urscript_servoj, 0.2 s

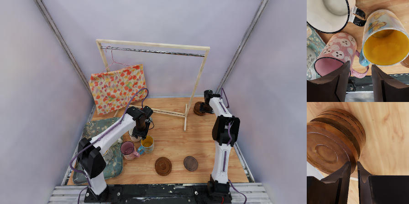R joints -8 136 121 -58 12 102, 534 -378 72, 25 -24 -94, -89 33 -32, 12. L joints -38 107 99 -74 -8 -22, 277 97 163, 18 1 -98, -27 -96 -6, 37. Camera -55 1 873, 66 1 -75, -1 -100 -3
servoj([-0.1369, 2.3681, 2.1037, -1.0110, 0.2039, 1.7835]) # right
rq_move(220) # right
servoj([-0.6715, 1.8703, 1.7318, -1.2977, -0.1311, -0.3807]) # left
rq_move(150) # left

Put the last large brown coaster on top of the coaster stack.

servoj([-0.1378, 2.3709, 2.0607, -0.9615, 0.2060, 1.7820]) # right
rq_move(255) # right
rq_move(154) # left
